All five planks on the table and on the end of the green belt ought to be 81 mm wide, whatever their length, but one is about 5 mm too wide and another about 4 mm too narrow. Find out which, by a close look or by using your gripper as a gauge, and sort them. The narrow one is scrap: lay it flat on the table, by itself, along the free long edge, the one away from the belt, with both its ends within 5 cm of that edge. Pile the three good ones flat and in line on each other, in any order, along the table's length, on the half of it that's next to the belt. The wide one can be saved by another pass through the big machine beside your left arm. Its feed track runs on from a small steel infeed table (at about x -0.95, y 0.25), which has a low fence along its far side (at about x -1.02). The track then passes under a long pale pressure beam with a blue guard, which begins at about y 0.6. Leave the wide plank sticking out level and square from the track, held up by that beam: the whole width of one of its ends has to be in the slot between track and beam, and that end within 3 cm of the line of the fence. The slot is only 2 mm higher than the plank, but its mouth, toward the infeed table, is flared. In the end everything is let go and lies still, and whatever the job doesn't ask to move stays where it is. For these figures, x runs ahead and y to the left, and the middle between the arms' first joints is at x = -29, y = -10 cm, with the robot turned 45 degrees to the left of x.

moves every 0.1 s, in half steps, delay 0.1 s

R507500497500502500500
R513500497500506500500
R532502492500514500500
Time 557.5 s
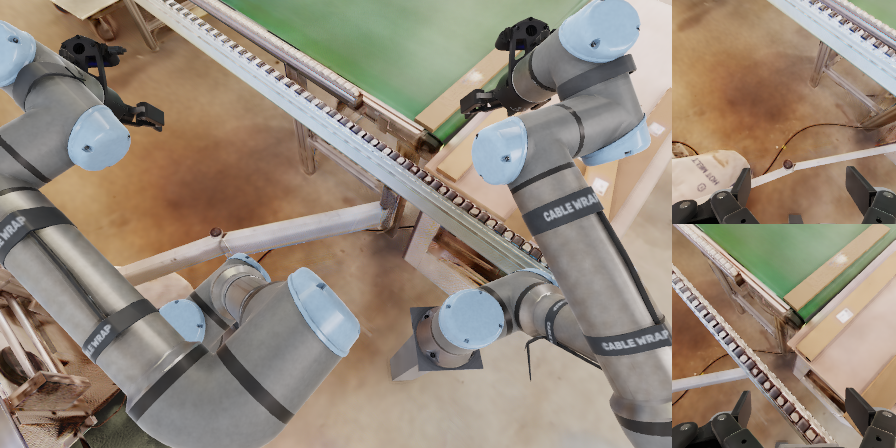C561 R579635391497589546600501506087 L398635382497589546600500506087

R549504488500520500500
R578508479500532500500
R602510472500540500500
R632512464500552498500
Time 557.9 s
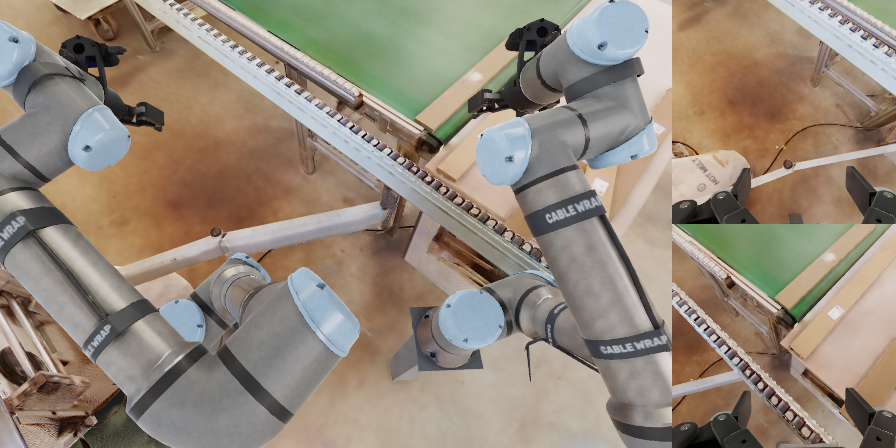C561 R584635390500588547600501498087 L398635382497589546600500506087

R654514458500562498500
R669514453498568498500
R677516451498572500500
R671516451498570500500
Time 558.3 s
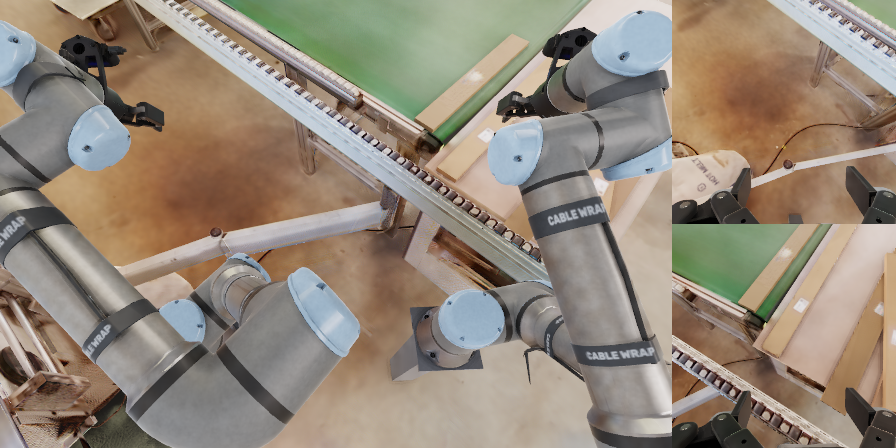C561 R601636386512588546597500475087 L398635382497589546600500506087

R663516454500568500500
R645514458500560500500
R630510463500554498500
R608510469500544498500
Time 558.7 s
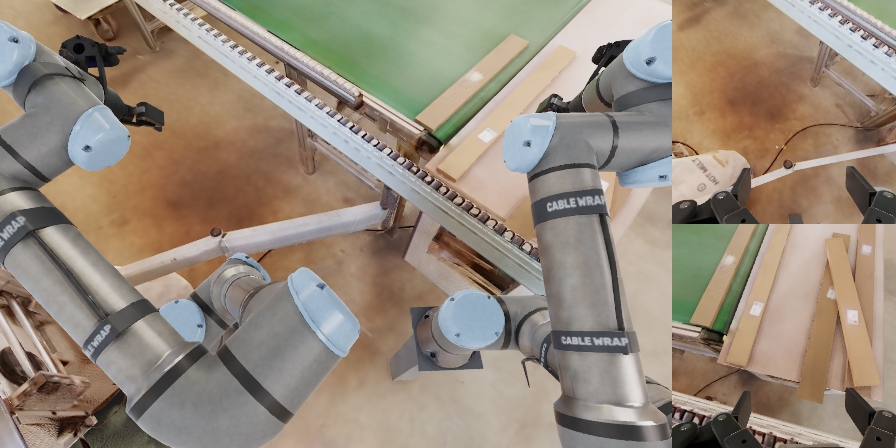C561 R621638380524588540586500449087 L398635382497589546600500506087

R591508474500538498500
R569504481500528500500
R549500488500520500500
R532498492500514500500
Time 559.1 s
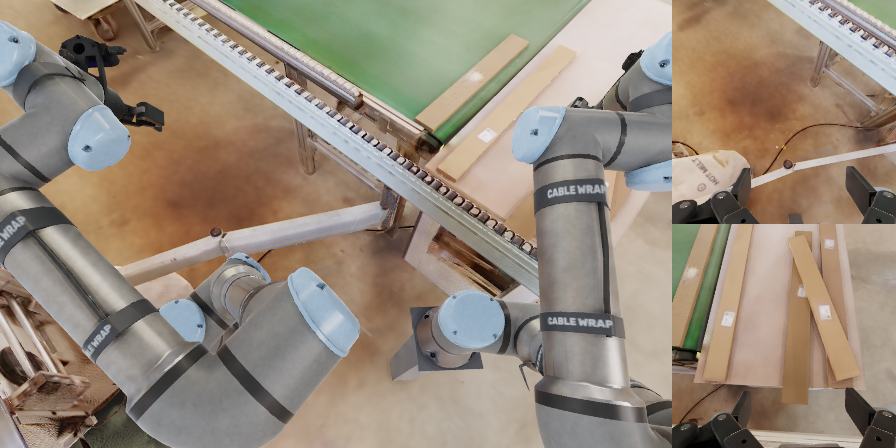C561 R632640377530588535576500435087 L398635382497589546600500506087

R519496496502508500500
R511496498
R506496501
R502498502
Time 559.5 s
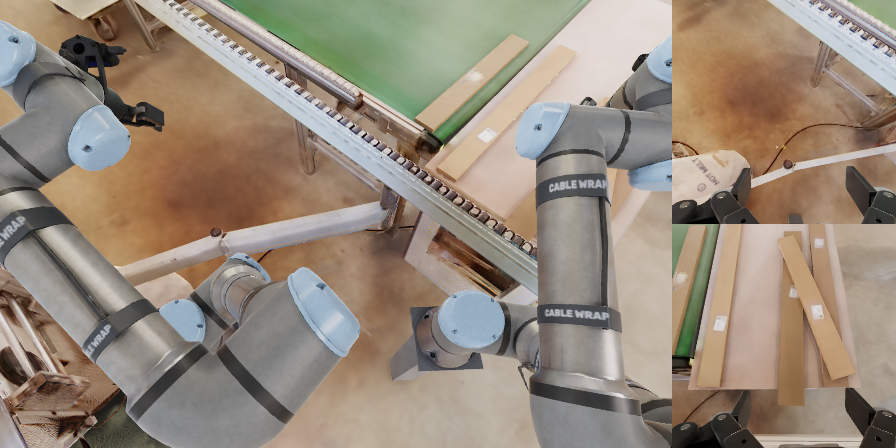C561 R635640376532588534574500432087 L398635382497589546600500506087

R502498502
hold
hold
hold
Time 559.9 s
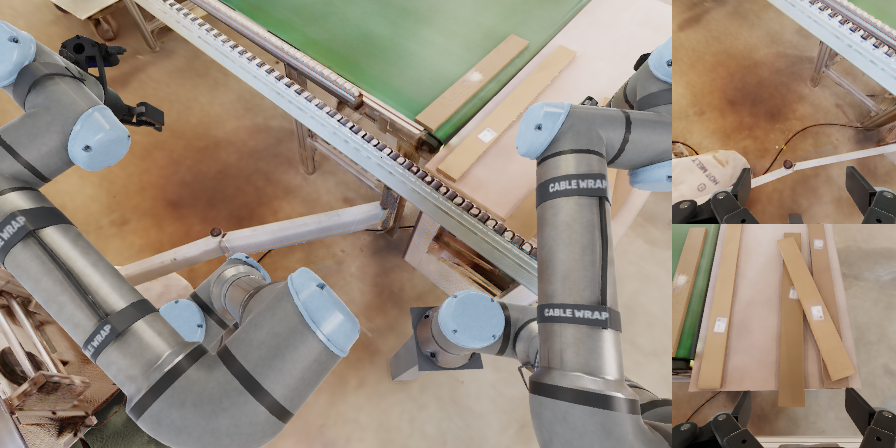C561 R636639376532588535573500432087 L398635382497589546600500506087

hold
R507506506
R514514509500498498500
R534534523500496498500
R554554536503494496500
R581586553503492496500
R604606570505490495500
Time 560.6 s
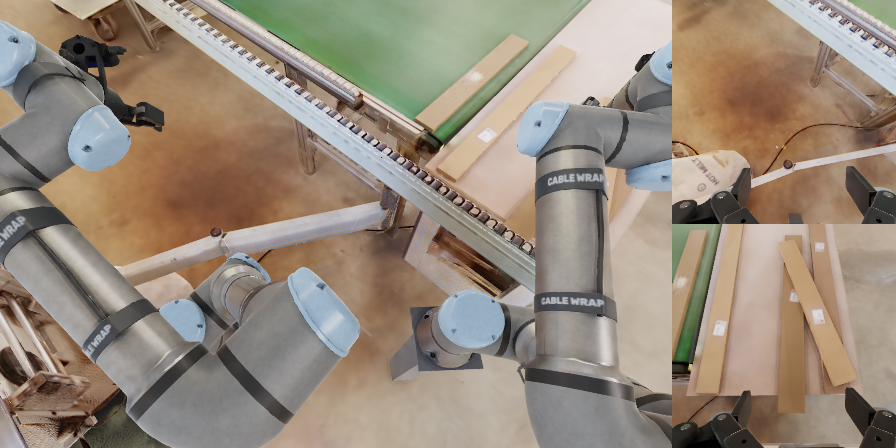C561 R639642379532588536574500433087 L398635382497589546600500506087

R622624582505488495500
R635636589507486493500
R642644592507486493500
R646648593507486493500
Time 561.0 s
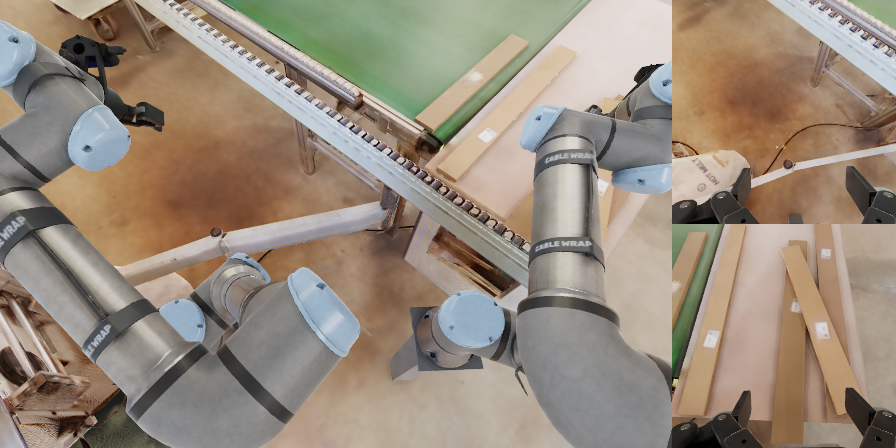C561 R653655389532586540577501436087 L398635382497589546600500506087

R646648593507486493500
R646650593507486493500
R646650593507484493500
R648646596509484494500
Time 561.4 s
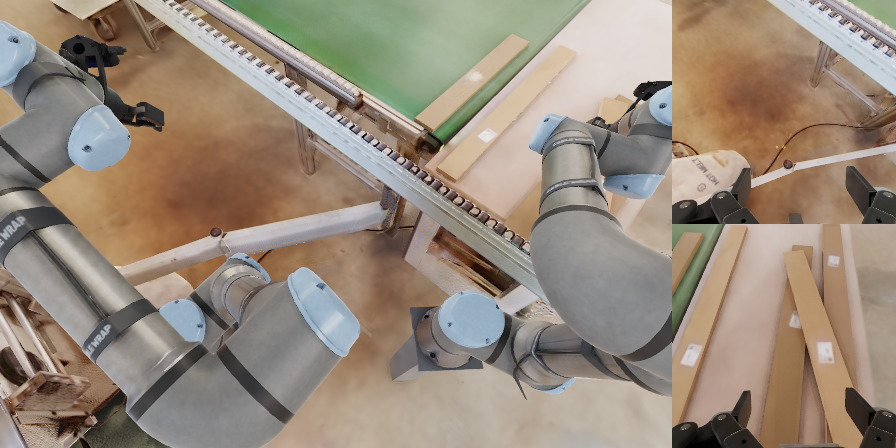C561 R670672401532584544581500441087 L398635382497589546600500506087

R649644598509484494500
R649644598509486494500
R647644597509486494500
R647644597509486494500
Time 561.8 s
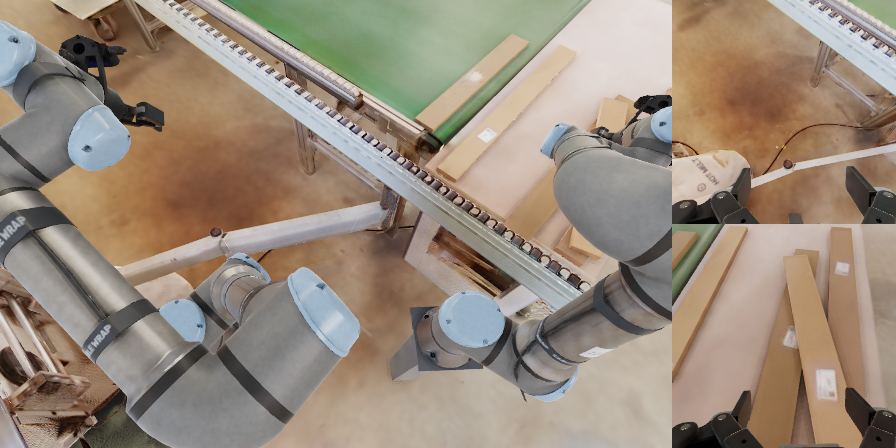C561 R688689413531581550584501446087 L398635382497589546600500506087

R638636592507486493500
R629628586507488493500
R611610574507488495500
R595596564505490495500
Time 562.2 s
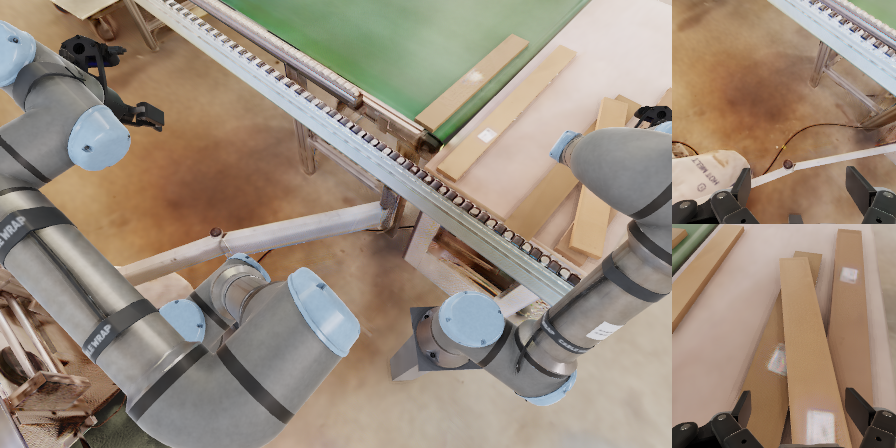C561 R705706424530579554587500451087 L398635382497589546600500506087

R572572547505492497500
R552554535502494498500
R532534523
R520520512
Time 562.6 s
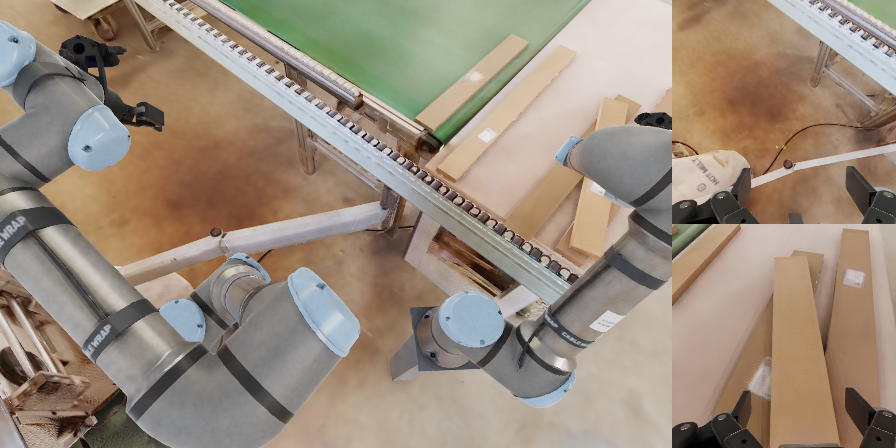C561 R714715430529577557589500454087 L398635382497589546600500506087

R509510506
R505506503
R502504502
hold
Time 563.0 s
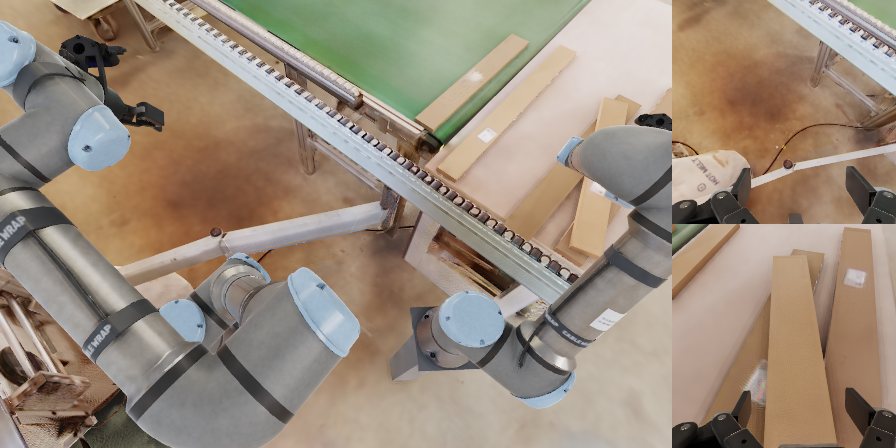C561 R716717431529577557589500455087 L398635382497589546600500506087

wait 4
R500510500
R502520500
R504548499
R506574499
R506584499
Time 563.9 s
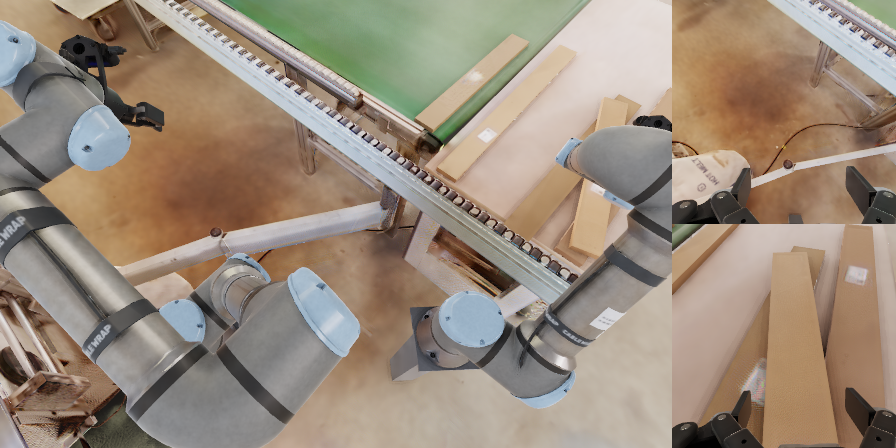C561 R716720432529577557589500455087 L398635382497589546600500506087

R504588499
R502576498
R502564498
R500544498
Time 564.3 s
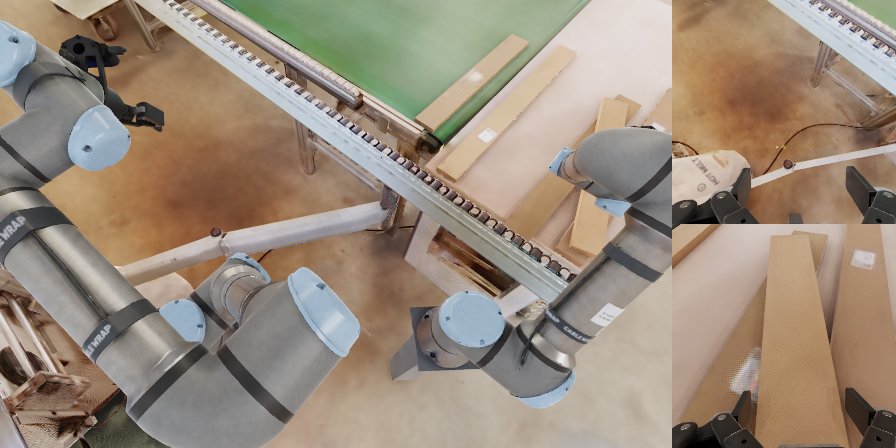C561 R717729432529577557589500455087 L398635382497589546600500506087

R500526498
R500512498500502500460
R500504498500502500460
R500492498500502500460
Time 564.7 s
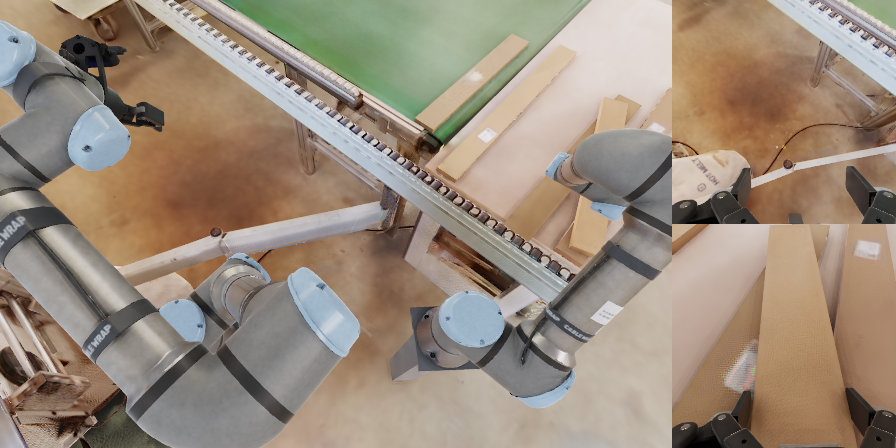C561 R717733432529577557589500455087 L398635382497589546600500506087

R500480498
R498460498500500500460
R500438498500500500460
R500434500502500498460
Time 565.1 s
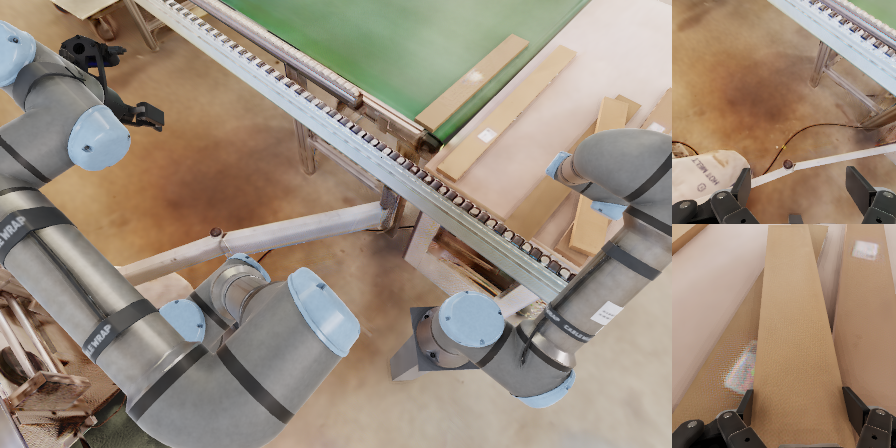C561 R717732432529577557589500454082 L398635382497589546600500506087

R500440500
R500456500
R500470500
R498482500
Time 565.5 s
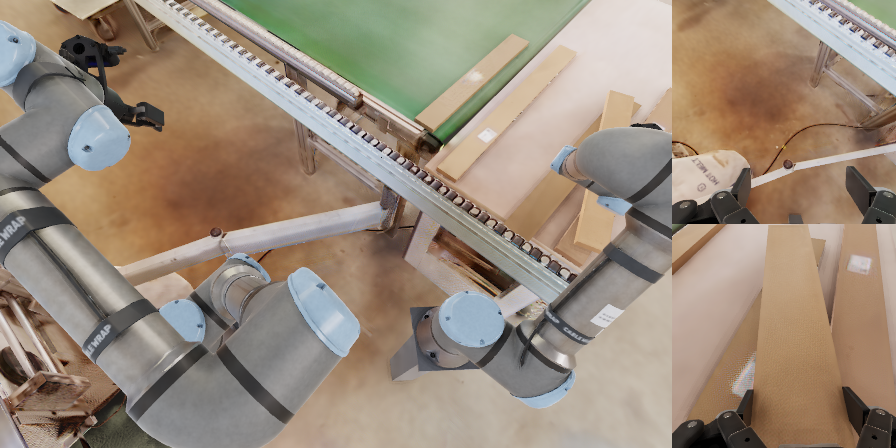C561 R717725432529577557589500454082 L398635382497589546600500506087

R498488498
R498494498
hold
hold
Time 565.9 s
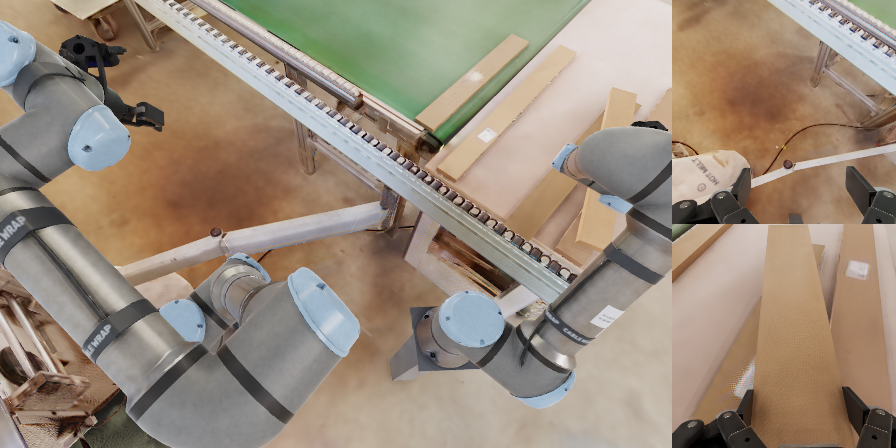C561 R717723432530576557589500454082 L398635382497589546600500506087

hold
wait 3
R498502510
R494502517500502502490
R487504542500506502490
